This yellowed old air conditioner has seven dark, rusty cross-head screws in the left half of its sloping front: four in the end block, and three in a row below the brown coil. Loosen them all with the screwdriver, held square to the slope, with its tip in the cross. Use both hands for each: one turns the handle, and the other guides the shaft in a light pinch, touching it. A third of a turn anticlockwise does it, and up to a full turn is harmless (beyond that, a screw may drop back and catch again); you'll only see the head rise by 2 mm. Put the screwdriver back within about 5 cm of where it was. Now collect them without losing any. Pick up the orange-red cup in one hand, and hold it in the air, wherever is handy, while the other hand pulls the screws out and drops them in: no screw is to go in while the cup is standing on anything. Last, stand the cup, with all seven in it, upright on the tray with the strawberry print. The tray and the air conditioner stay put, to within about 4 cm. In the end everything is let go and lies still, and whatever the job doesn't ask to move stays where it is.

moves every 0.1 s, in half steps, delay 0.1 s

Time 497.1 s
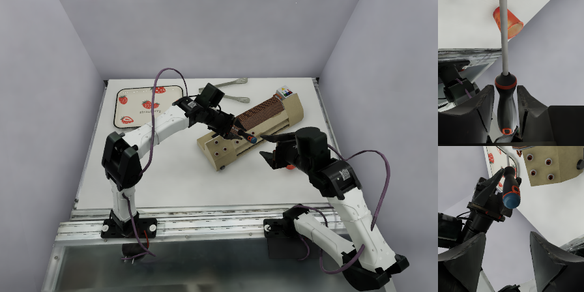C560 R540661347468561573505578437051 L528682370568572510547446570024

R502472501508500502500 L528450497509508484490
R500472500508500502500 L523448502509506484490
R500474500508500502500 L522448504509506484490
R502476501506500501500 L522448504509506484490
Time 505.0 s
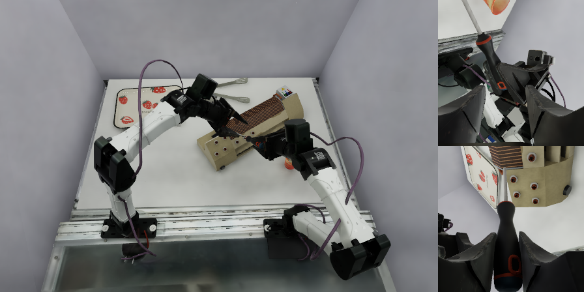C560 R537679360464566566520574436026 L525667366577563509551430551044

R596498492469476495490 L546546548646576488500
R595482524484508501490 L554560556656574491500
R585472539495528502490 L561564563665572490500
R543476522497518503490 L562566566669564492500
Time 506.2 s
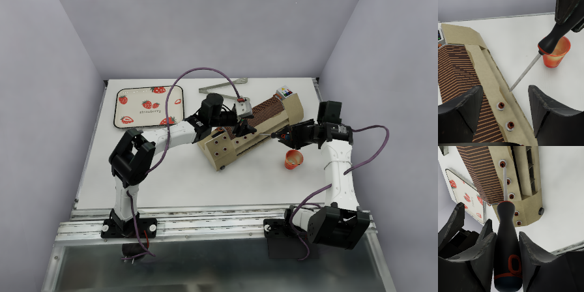C560 R561680367471579554525560424026 L541684383598517514512514402050

R497504492 L520566494588518501500
R497502497 L509588484537510510500
L501604478497504516500
L499588484486500516500
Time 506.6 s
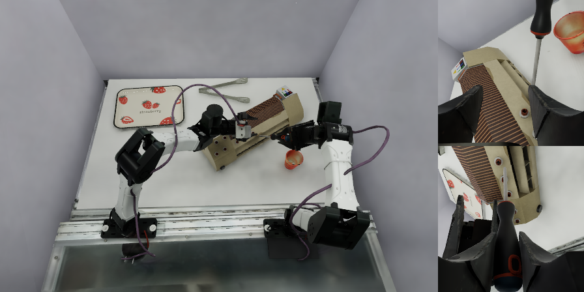C560 R561681366470580552524558422026 L544690382599510509502557418050

L500572487488500512500
L502560492490500511500
L502558492491500509500
L502556492491500509500
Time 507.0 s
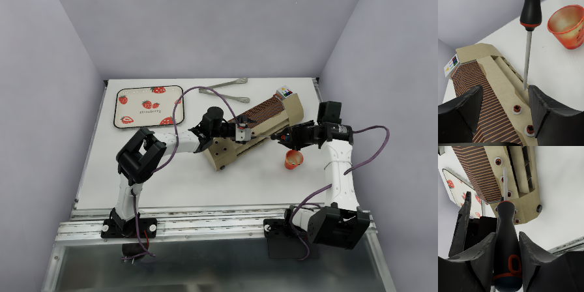C560 R561681366470580552524558422026 L544693381599512509501556417050

L502556492491500509500
L502550492491500509500
L501532494495498506500
L500510500
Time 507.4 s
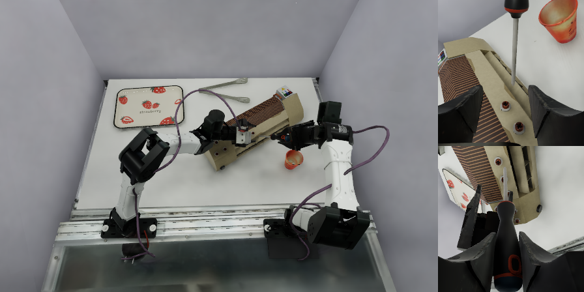C560 R561681366470580552524558422026 L544699380598516508498553415050

hold
L497496505
L497498505
L497496505
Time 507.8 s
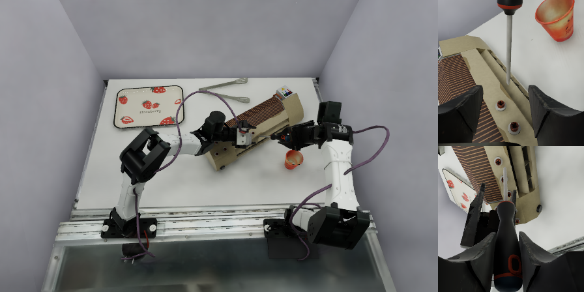C560 R561681366470580552524558422026 L544701380598517508498552415050

L498496504
L499496502
L499496502
L499494502
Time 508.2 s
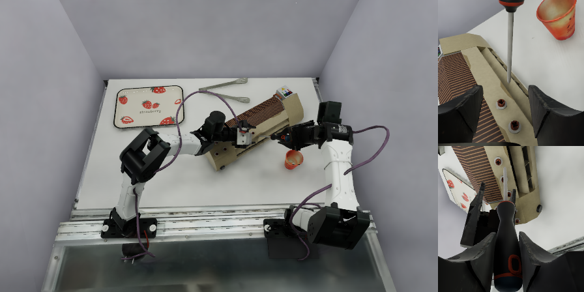C560 R561681366470580552524559423026 L544701380598517509499552415050

L500494500
L500494500
L500494500
L500494500
L500494500
L500494500
L500494500
L500494500
R500506513504484486490 L500496500498502499494
R503510528510468474490 L499496502498502499494
R497512536517456464490 L501494503
R492510536524448458490 L501492503
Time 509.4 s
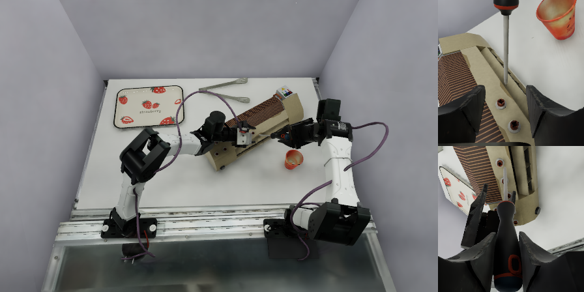C560 R561681367470581551528559424026 L544701380598517509498552414045

R486506526521454464490 L504488502
R485502522518464471490 L505486504
R489504515509482484490 L506482507501502498500
R490508507500496496490 L505480509501500498500
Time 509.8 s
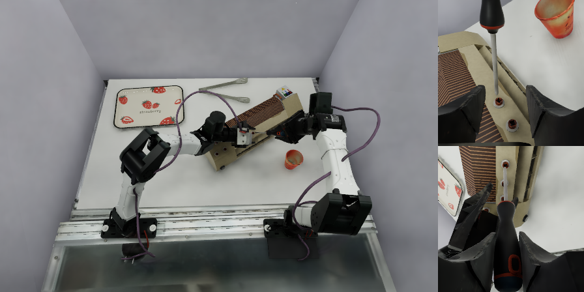C560 R558682372470580551552559438026 L543702380598518509498551414045

R497506501 L517482510
R498506499 L528486511501498498500
R499506497 L538490513
R499506497 L542504515
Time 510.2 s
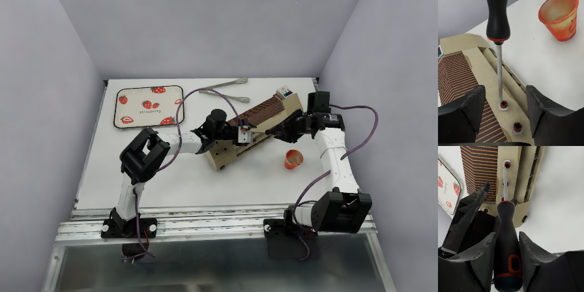C560 R557682373469580551555559440026 L545699381598517509499552414045

R499506497 L548522507
R499506497 L547532502497502503500
R499506497 L535526501
R501506498 L522516504
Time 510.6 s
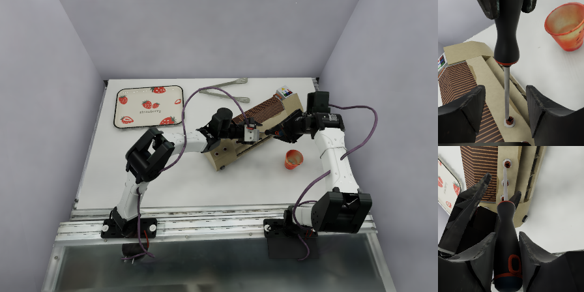C560 R556682372469580551555559440026 L551698382598516509499552415045

R503504499 L514512504
R503504499 L511510505
R501504498 L511510505
L511512505
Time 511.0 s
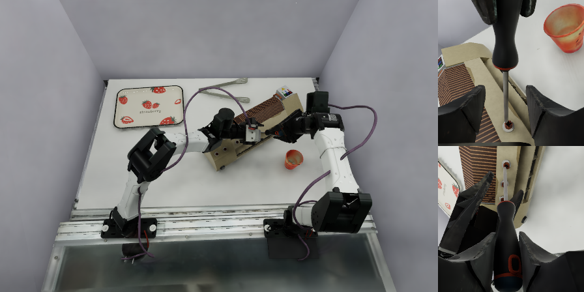C560 R556683373470581551555558440026 L552698382598517508499552415045

L511512505
L509512504
L506512501
L503508499
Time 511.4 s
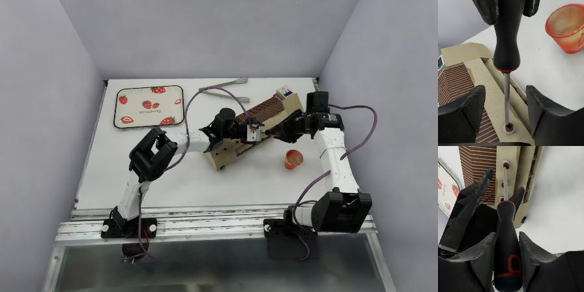C560 R556683373470581551555558440026 L553699382598517509499552414045

hold
hold
hold
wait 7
R500502500 L502498501503502499482
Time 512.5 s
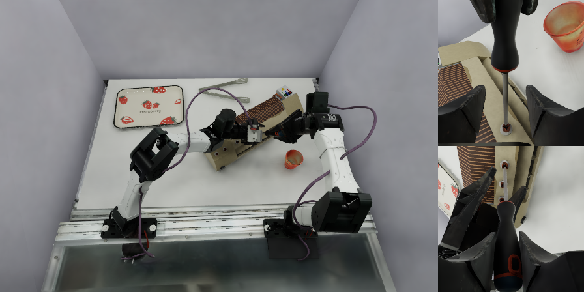C560 R556683372470581551555558439026 L553700382598517509499551414045

R501506503 L504500500503502499482
R501508503 L504500500503502499478
R500508504 L503502499503500499490
R498506508 L501506498500502500488
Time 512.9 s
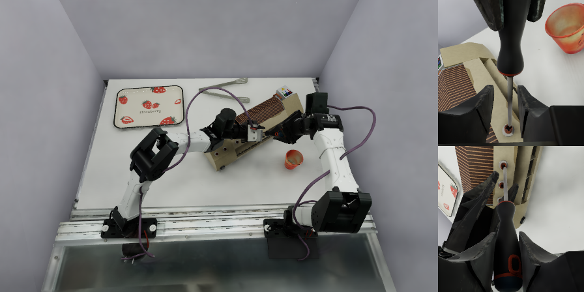C560 R556684372470581550555558439026 L553700382598517509499552414021

R498508510 L501506498500500500494
R495506506 L501506498
R494506504 L501504498
R496506505
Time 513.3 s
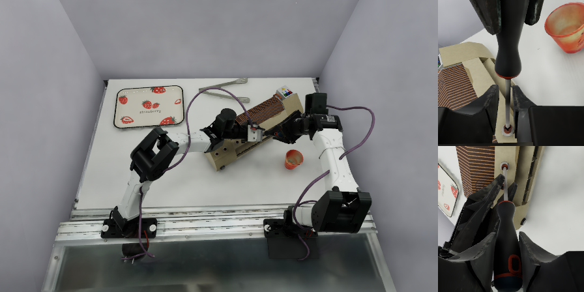C560 R556685373470581551555558440026 L553700382598517509499552414013

R498504504
R498504504
R499504502 L499504497
R499504502 L498504499
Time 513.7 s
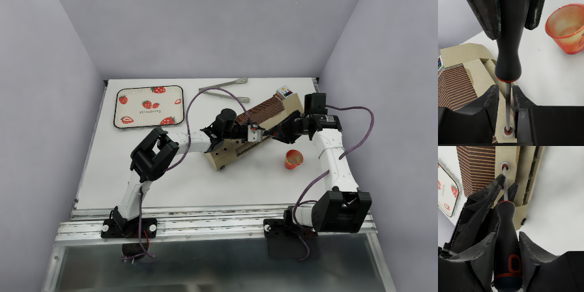C560 R556685373470581551555558440026 L554700382598516509499552415013

R499504502 L498506499
R499504502 L498506499
R499504502 L498506499
L498506499
L498506499
L498506499
L498506499
L498504499
hold
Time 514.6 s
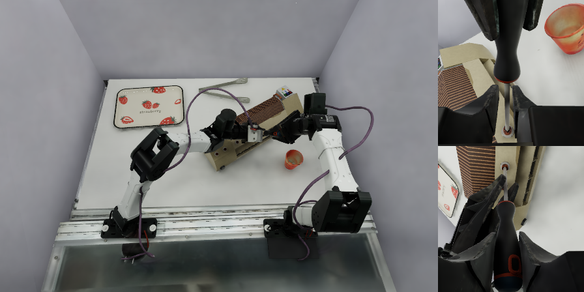C560 R556685373470581551555558440026 L553700382598516509499552415013

hold
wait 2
L500500500500500500495
L500500500500502500495
L500500500500502500495
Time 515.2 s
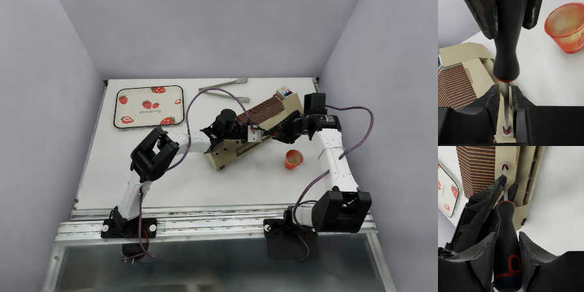C560 R556685373470581551555558440026 L553700382598517509499552415009

L499498502500500500495
L499498502500500500495
L500498500500500500495
L500498500500500500508
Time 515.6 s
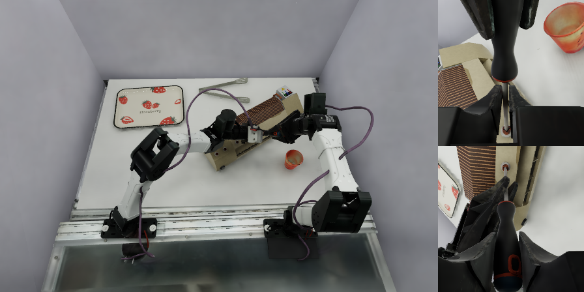C560 R556685373470581551555558440026 L553700382598517509499553415006

hold
hold
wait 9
R507508499514464474490
R517510497531428448490
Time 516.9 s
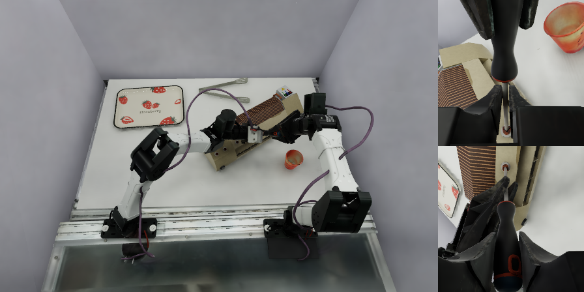C560 R556685373470581551555558440026 L553700382598517509499553415006

R521510498542396427490
R522510501548380414490
R523506506552372407490
R524504511554366402490 L499498502500500500508
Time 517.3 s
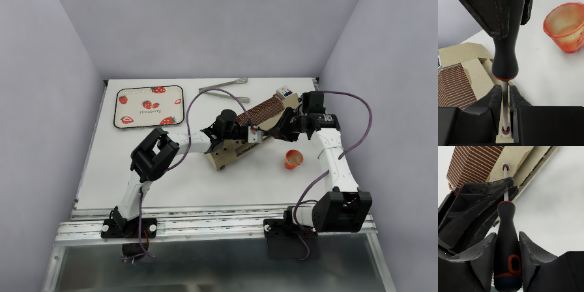C560 R556685373469578554586547481026 L554700382598517509499552415007

R522500515556362398490
R523498517559362397490
R518494519561360396490
R514492522563358397490
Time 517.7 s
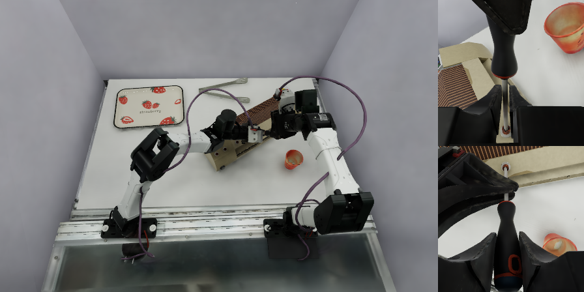C560 R556684374465577554587505548026 L554700382598517509499552415006

R509490519565358398490
R502490519567356399490
R497490516568356399490 L500502496
R491490514568354401490 L500502496
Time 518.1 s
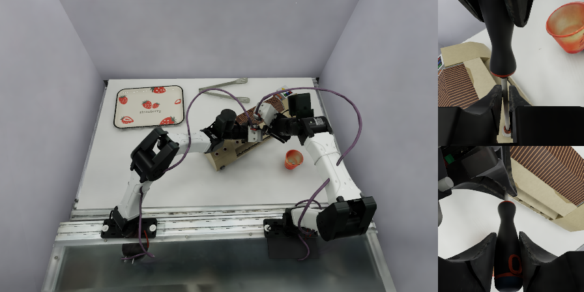C560 R555684374463577551531458585026 L553700383598516510500552415006

R491494509563366412490 L502502496
R490498502556380422490 L502502496
R496504498538416447490 L503502495
R503508495524448467490 L503500495
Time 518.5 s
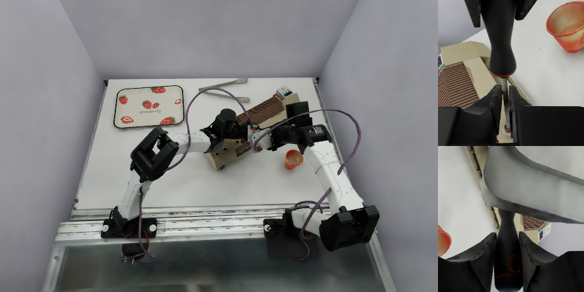C560 R555684373462578549463438569026 L553700383598517510500552415006

R504510495509476484490 L502500496
R507510494503492495490 L502500496
R505510489496496498490 L502500496500502500529
R508510484492498498490 L502500496500502500529
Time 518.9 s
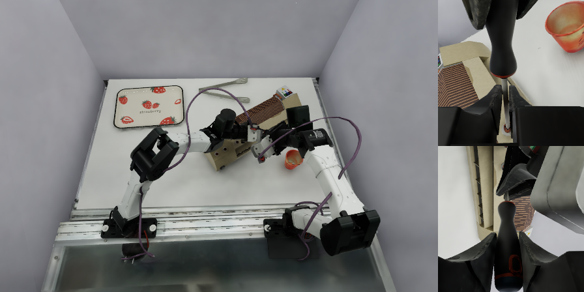C560 R555684373462578549448438559026 L553701382598517509499552414009

R510504478492496498490 L503496499503500499521
R513496473492496498490 L502490505504498495500
R514492474491506505490 L501488507504498495500
R519486473489518510490 L500490509504496495500
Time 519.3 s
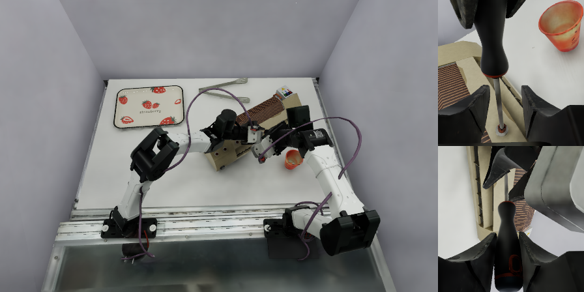C560 R555684373462578549448438558026 L553702381598519507497550414034

R519486473478546529490 L502490510504496495500
R522488472468574545490 L505492509503496497500
R516490470456598561490 L505494509
R511492467449612571490 L507498508
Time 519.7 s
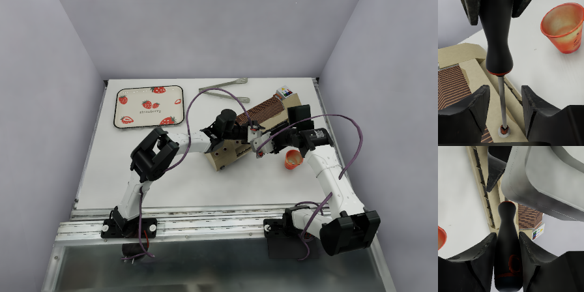C560 R555684372462578550461437568026 L553701381598517507497551414034

R504492469445622576490 L508498506503496499500
R496486472445628580490 L509498504
R485476475447630581490 L502502501503498499500
R480474477446632583490 L497500501
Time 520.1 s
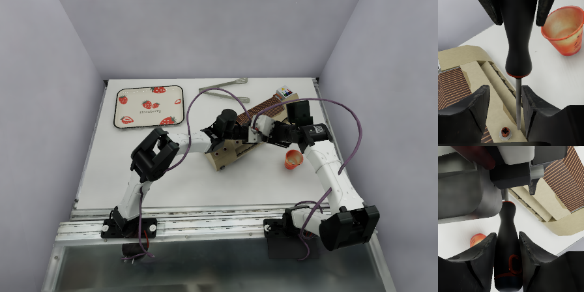C560 R556686370463578550522455586026 L554700381598517507497552414034

R476472480445632585490 L489500499
R472470478445632585490 L483500499
R474470479445632587490 L478502494
R477468483445632585490 L475498493
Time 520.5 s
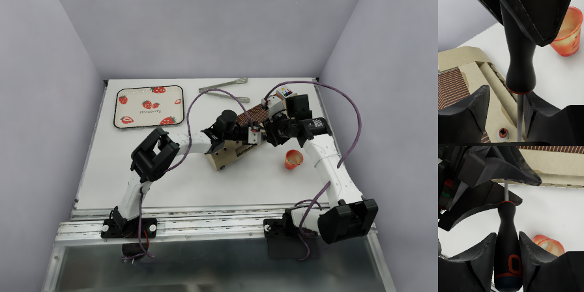C560 R551685368466578552584501555026 L554701380598517507497552414034

R482464492448632584490 L474488495
R486462496448634584490 L472474494504496495500
R492460503448634584490 L471466496505496494500
R494462504448634584490 L472464494505496494500
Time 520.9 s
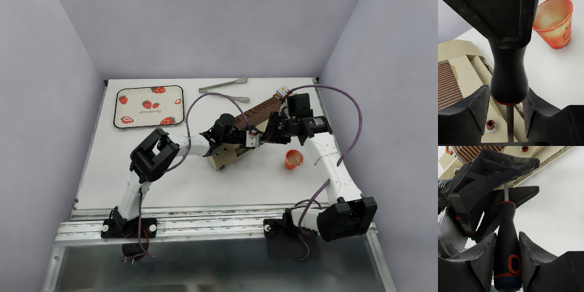C560 R547684367467580551593537501026 L552705378598519506496550414034

R497468505447634586490 L476468495504496495500
R498474504446634588490 L476474495
R503484497449628582490 L477476498
R508490493451620577490 L475480497
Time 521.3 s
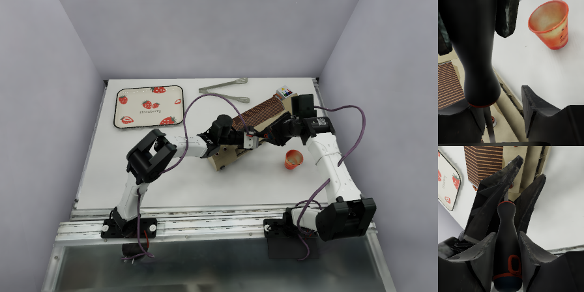C560 R546682369470581550547558434026 L550703376598517506497551414034

R511488490468588556490 L479476497
R513488491482560538490 L479474497
R513492491496524514490 L477474498
R510498492506498496490 L472474498
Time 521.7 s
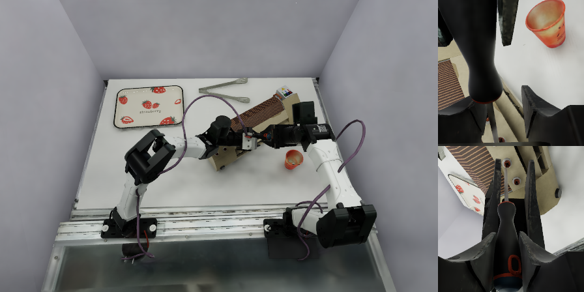C560 R546683368469582548503551414026 L549703375598517507497551414034

R510498492508492493490 L475476502503498499495
R511500490506492492490 L478478505503498499495
R511498490503496493490 L481478507503498499495
R511496490503498495490 L481482507501498498495
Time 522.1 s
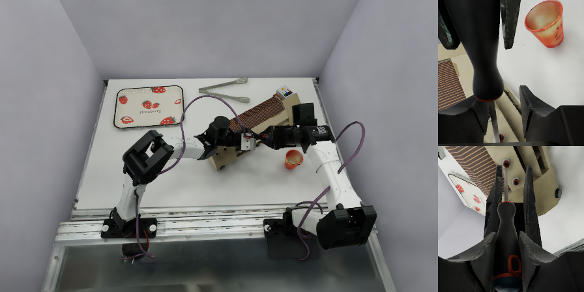C560 R546684368469582548504552414026 L548702375598517507497551414030

R513494491 L481482507501498498495
R513494491 L481482507501498498495
R513494491 L484484506501498498495
R511494490 L490490502500500500495
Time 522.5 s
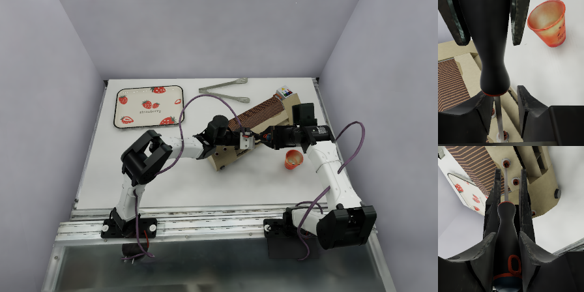C560 R546684368469582548505552415026 L546701376598516508498552414023

R511494490 L496500498499500502495
R510494492 L500508496499502502495
R508496493 L499512497498500504495
R506500496 L499510497499500502495
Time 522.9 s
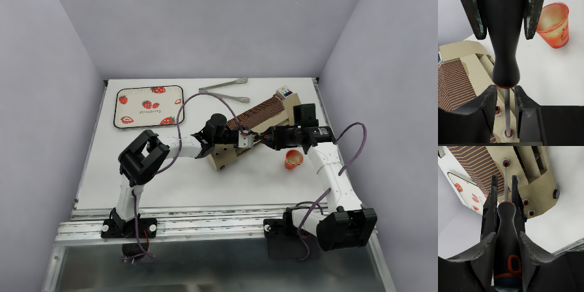C560 R547684367470582549506553415026 L545699376598516508499552415017

L500508500
L500506500
R497498501
R499498502
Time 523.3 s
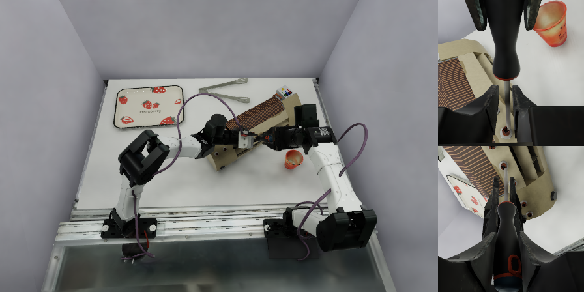C560 R547684366471582548506552415026 L545700376598516508498552415013

R499496502
R499498502
R497498501
R499496502
R499498502
R499496502
R499498502
R497498501
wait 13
R500498504 L499502502
R501496507 L497500501
R501496507
R499496506
R499496506
R499496506
R499496506
R499496506
R499496506
R500498504
hold
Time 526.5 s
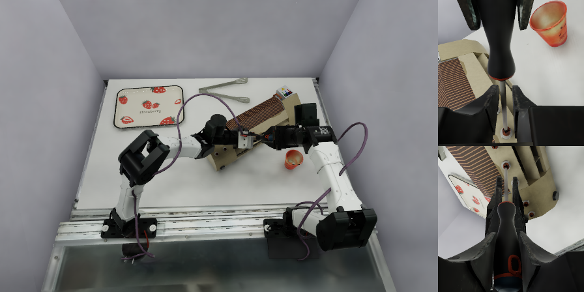C560 R547683367470582549506553415026 L545700376598516508498552415013

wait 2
R502502501
R504506502
R503508503
R500512504
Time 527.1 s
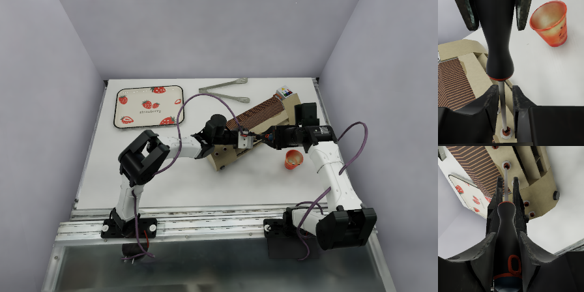C560 R547683367470582549505552415026 L545700376598516508498552415013

R497514505
R497516507
R496514505
R494514504
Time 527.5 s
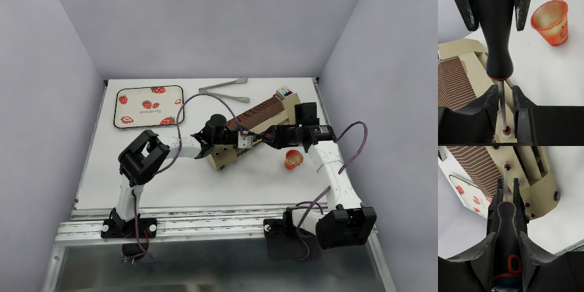C560 R547683368470582549505552415026 L545700376598516508499552415013

R497514503
R498514504
R498514504
R498514504
R498514504
R498514504
R498514504
R498514504
R498514504
R503504499
R506496492
R506496492
R505498494
R503498493
R502500492
R503500493
R503500493
R503500493
R502500492
R502500492
R503500495
R503500495
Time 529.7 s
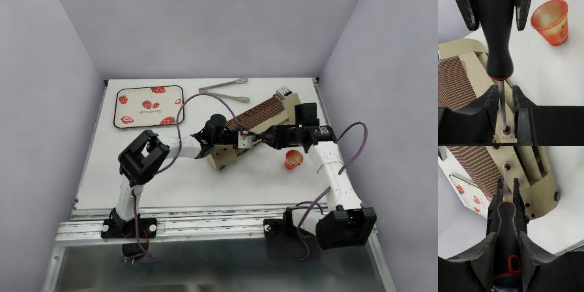C560 R547684368470582549505553415026 L545700376598516508499552415013

R503500495
R503500495
R503498495
R502498496 L502496501
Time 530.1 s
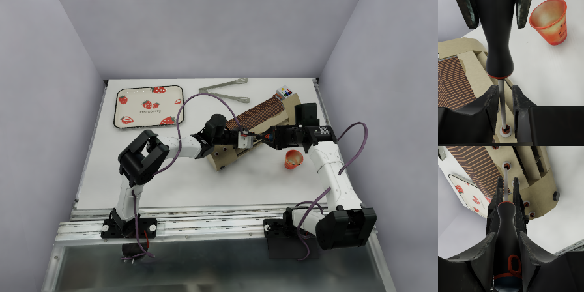C560 R547684367470582549506553415026 L545700376598517508498552414013

L502496501
L502496501
L501496503
L501496503
L502496501
L501496503
L501496503
L501496503
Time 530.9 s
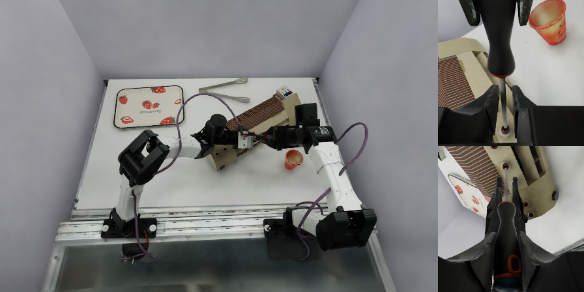C560 R547684367470582549506552415026 L545700376598517508498552414013

L501496503
L501496503
hold
hold
hold
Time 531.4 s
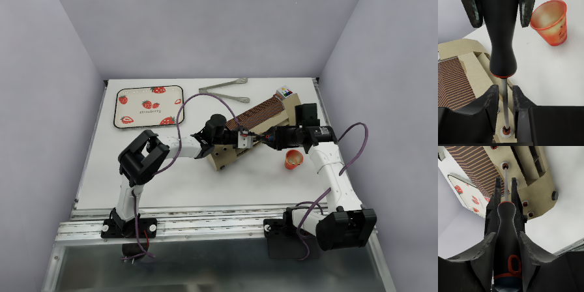C560 R548684367470582548506552415026 L545700376598516508498552415013

hold
R501502503
R501506503
R500508504
R499510506
R497514507
R498516510
R496516509
R492516507
R493516506
R494518504
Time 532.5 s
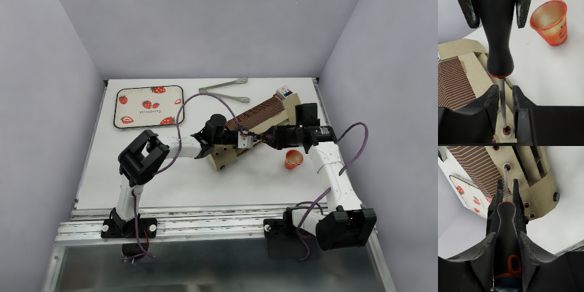C560 R548683367471582549505553415026 L545700376598516508498552415013

R496516505
R496516505
R496516505
R496516505
R496516505
R495514502
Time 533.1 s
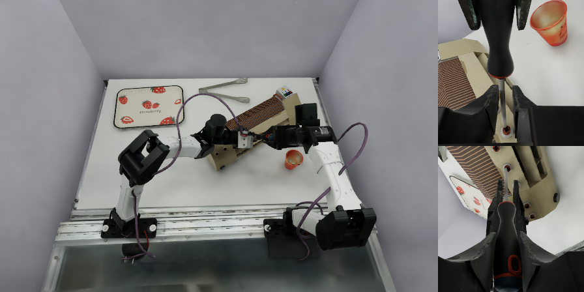C560 R548684368471582549505553415026 L545700376598516508498552415013

R495514502
R495514502
R494512504
R497504497
R502494490
R500496491
R502496492
R499498493
R499498493
R499498493
R501498494
R501498494
R501498494
R499498493
R499498493
R499498493
R501498494
